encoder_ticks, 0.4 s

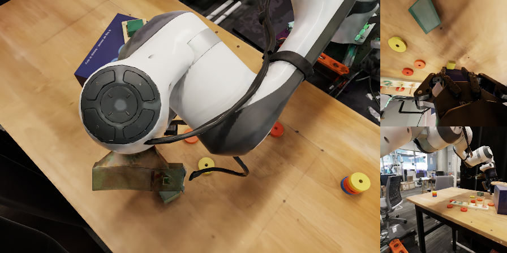R joints 8 57 -9 -52 -15 97 138, 741 -51 50, -16 -37 -92, 75 -65 13, 51. Camera 830 208 556, -30 -35 -89, -75 66 0
2138,2692,1948,1457,1879,3150,3613,51

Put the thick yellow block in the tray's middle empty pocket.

2141,2731,1940,1508,1875,3116,3625,50
